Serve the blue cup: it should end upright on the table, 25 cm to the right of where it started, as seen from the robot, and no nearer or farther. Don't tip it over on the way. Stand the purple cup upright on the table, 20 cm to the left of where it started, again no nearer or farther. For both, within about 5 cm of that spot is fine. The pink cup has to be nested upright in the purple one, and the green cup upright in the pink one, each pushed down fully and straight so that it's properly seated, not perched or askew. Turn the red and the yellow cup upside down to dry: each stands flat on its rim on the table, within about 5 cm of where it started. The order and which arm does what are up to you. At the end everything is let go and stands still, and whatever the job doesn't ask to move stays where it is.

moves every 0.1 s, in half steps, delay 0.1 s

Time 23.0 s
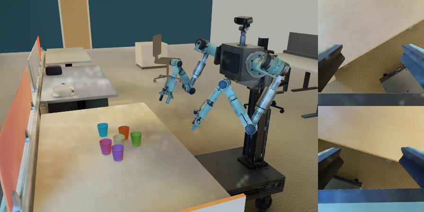C521 R504692774462588471439500579077e566681830 L549690652451587510518500598076e633679629 E500512

B519495500
B519495500
B519495500
B520495500
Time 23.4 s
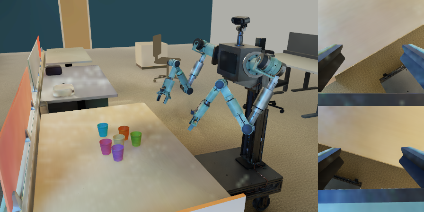C521 R500692773462588471439500579077e561681829 L544690652451587510518500598076e629679628 E500512

B520495500
B520495500
B519494500
B519494500
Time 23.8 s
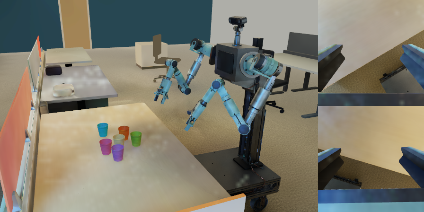C521 R495692772462588471439500579077e556681829 L540690651451587510518500598076e624679627 E500512

B519494500
B519495500
B519495500
B519495500
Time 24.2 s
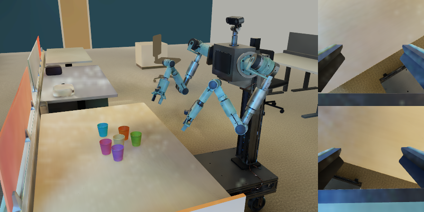C521 R490692772462588471439500579077e551681828 L534690650451587510518500598076e619679627 E500512

B519495500
B519495500
B519495500
B519495500
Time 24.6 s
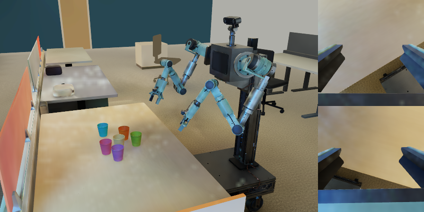C521 R485692771462588471439500579077e546681827 L530690650451587510518500598076e614679626 E500512

B519495500
B519495500
B519495500
B519495500
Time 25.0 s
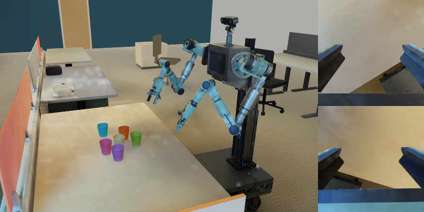C521 R481692770462588471439500579077e542681827 L525690649451587510518500598076e610679625 E500512

B519494500
B520494500
B520494500
B520495500
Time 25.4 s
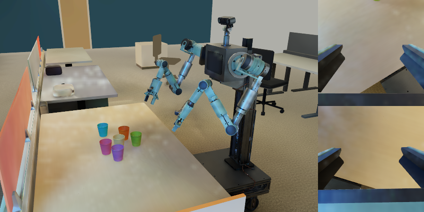C521 R475692770462588471439500579077e536681826 L520690648451587510518500598076e604679625 E500512

B519495500
B519495500
B519495500
B519495500
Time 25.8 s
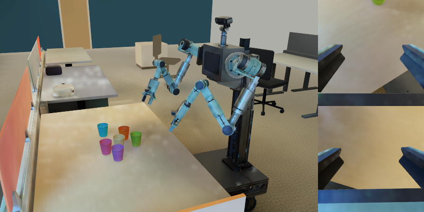C521 R470692769462588471439500579077e531681825 L515690648451587510518500598076e599679624 E500512

B519495500
B519495500
B519495500
B519495500
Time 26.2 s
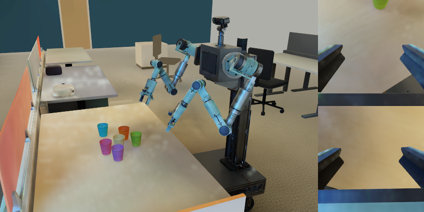C521 R465692768462588471439500579077e526681824 L510690647451587510518500598076e594679623 E500512

B519495500
B519494500
B519494500
B519494500
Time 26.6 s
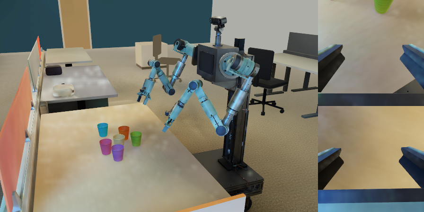C521 R460692768462588471439500579077e522681824 L505690646451587510518500598076e589679622 E500512

B519495500
B519495500
B519495500
B520495500
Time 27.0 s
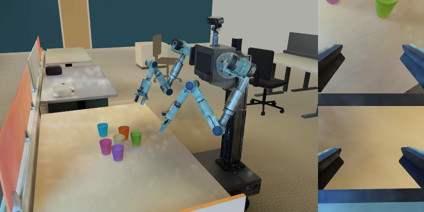C521 R455692767462588471439500579077e517681823 L500690646451587510518500598076e584679622 E500512

B520495500
B520495500
B519495500
B519495500
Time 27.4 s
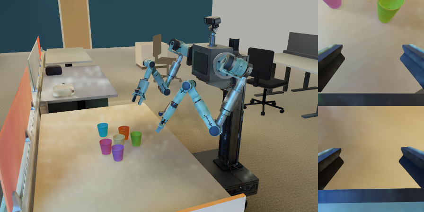C521 R450692766462588471439500579077e512681822 L495690645451587510518500598076e579679621 E500512

B519495500
B519495500
B519494500
B519494500
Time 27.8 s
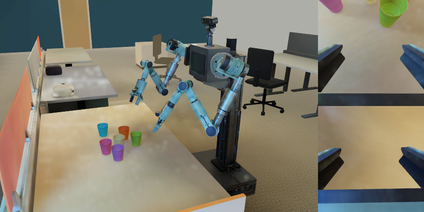C521 R446692765462588471439500579077e507681822 L490690644451587510518500598076e575679620 E500512

B519494500
B519495500
B519495500
B519495500
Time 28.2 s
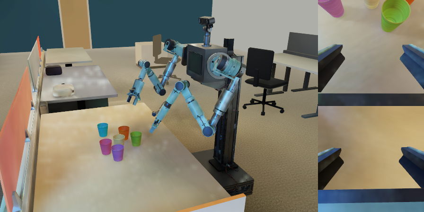C521 R441692765462588471439500579077e502681821 L485690644451587510518500598076e570679620 E500512

B519495500
B519495500
B519495500
B519495500
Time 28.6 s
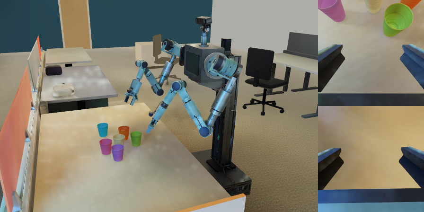C521 R436692764462588471439500579077e497681820 L481690643451587510518500598076e565679619 E500512

B515496500
B510497500
B505497500
hold
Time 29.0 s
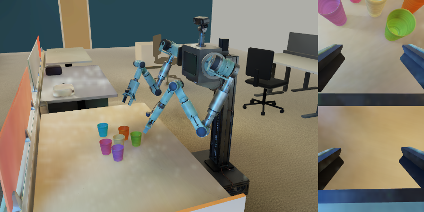C521 R432692764462588471439500579077e493681820 L477690642451587510518500598076e561679619 E500513

hold
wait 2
E500698
E500698
E500651
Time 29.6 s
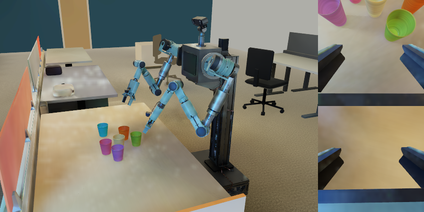C521 R432692764462588471439500579077e493681820 L477690642451587510518500598076e561679619 E500524

E500581
E500521
hold
hold
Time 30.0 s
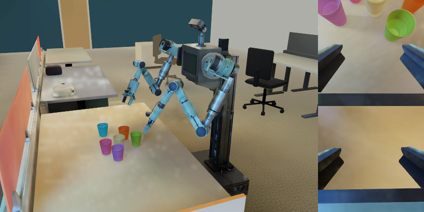C521 R432692764462588471439500579077e493681820 L477690642451587510518500598076e561679619 E500551

R490498486501498498500
R482498474
R465498451500496494492
R454500432502494490492
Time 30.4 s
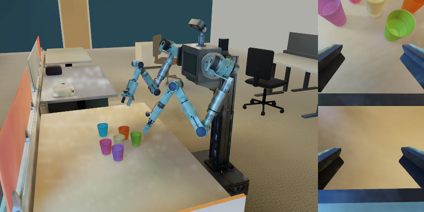C521 R429693760465589471438501579076e490679817 L476690643451587510518500598076e561679619 E500551

R444496418503492491488
R440498413503492491494
R439496410501494490492
R439496410502492488494
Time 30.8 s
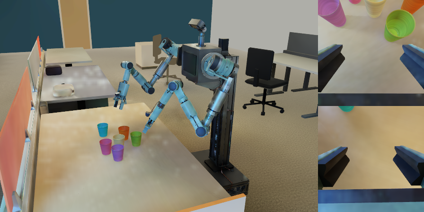C521 R417694743474592472435505576063e477671803 L476690643451587510519500598076e560679619 E500551

R439496410504492489490
R437496409503492491494
R443494416503492491492
R449494424501494490495
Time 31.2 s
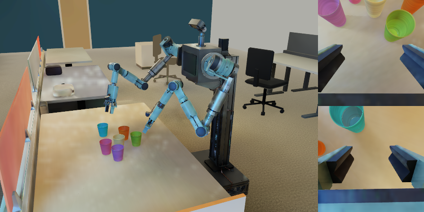C521 R404694724484595473431509572052e465658790 L476690643451587510518500598076e560679619 E500551

R463494444500496494495
R475494463501498496500
R487496483
R497496497
